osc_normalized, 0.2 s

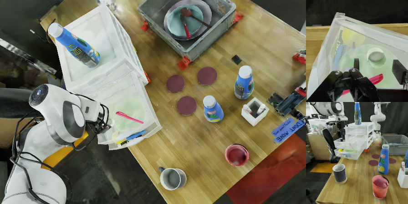R 608 302 192, -2 0 -100, 75 67 -1, 52. Camera 467 -203 979, 26 35 -90, 11 -94 -33

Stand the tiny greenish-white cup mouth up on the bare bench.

[0.000, 0.001, -0.101, 0.002, 0.007, -0.001, -0.26]
